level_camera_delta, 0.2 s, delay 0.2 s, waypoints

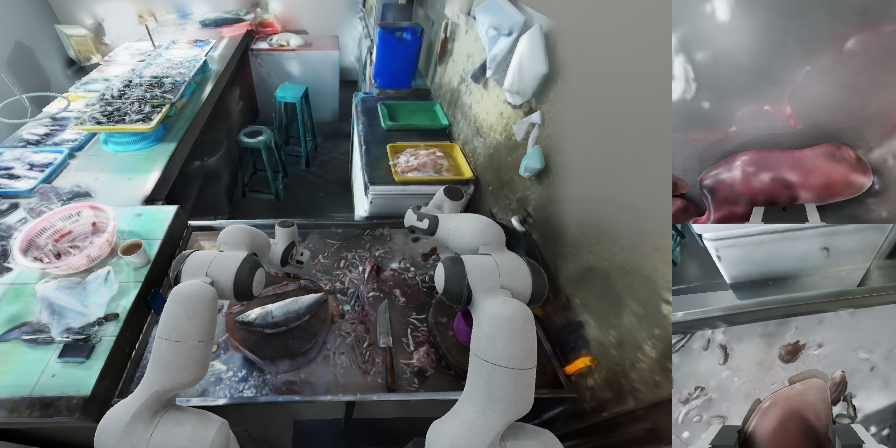R 386 918 848, -2 94 35, 99 6 -10, 42. L -189 1109 725, -3 99 -17, 98 0 -20, 0. Camera 1129, 1 73 68, 100 -1 0

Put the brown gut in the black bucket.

R565434455485464510503 L500500500499500500500
